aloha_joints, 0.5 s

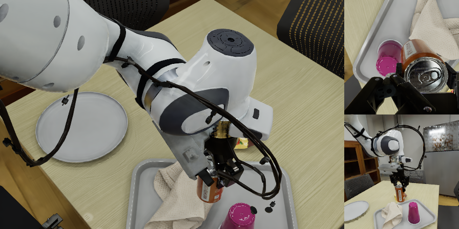R joints 0 1 -19 -137 0 138 -2, 467 -167 239, 0 0 -100, 34 94 0, 58. Camera 53 -414 977, 49 42 -76, 65 -76 0
[-0.001, 0.026, -0.340, -2.388, -0.004, 2.412, -0.026, 0.68]

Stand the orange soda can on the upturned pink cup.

[-0.076, 0.161, -0.369, -2.235, 0.069, 2.386, -0.259, 0.21]
